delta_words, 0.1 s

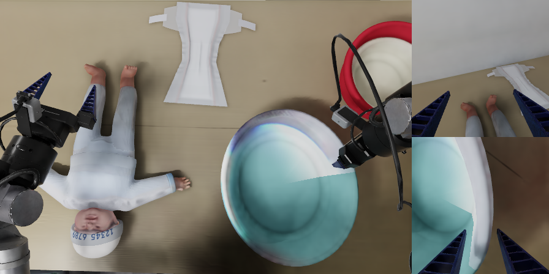R 346 869 68, -21 97 -15, 80 26 54, 51. L -302 713 224, 27 24 93, 96 1 -28, 103. Camera 970, -1 99 14, 100 1 0

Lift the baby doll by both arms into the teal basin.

R right 2 up 12 away 1 tipaway 0 open 1
